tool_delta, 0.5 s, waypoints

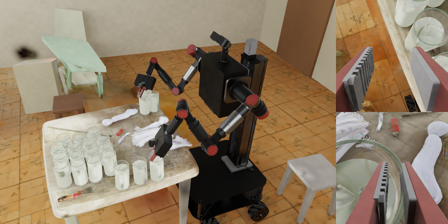R -207 1108 1829, -35 61 -72, -90 1 44, 10. L -79 1006 1084, -50 87 -2, -4 1 100, 31. Camera 1265, 0 56 83, 100 0 0

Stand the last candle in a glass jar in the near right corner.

R493500504499501500490 L499500502499500500501
